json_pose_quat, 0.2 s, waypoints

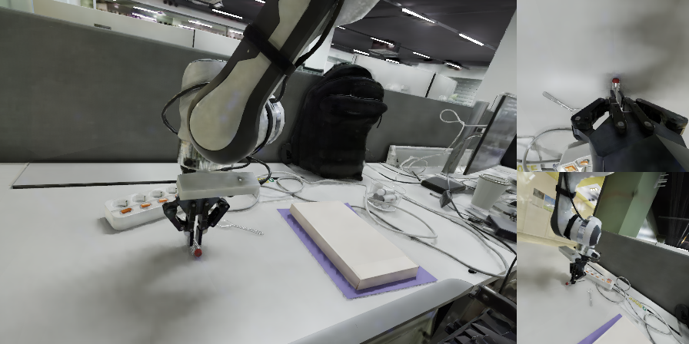R 504 188 19, -3 -1 -100, -1 100 -1, 13. Camera 77 324 361, 80 -48 -36, -45 -88 18
{"arm": {"position": [0.504, 0.188, 0.019], "rotation": [0.015, 0.004, -1.000, 0.004], "gripper": 0.013}}

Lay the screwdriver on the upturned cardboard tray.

{"arm": {"position": [0.504, 0.189, 0.018], "rotation": [0.015, 0.004, -1.000, 0.000], "gripper": 0.000}}
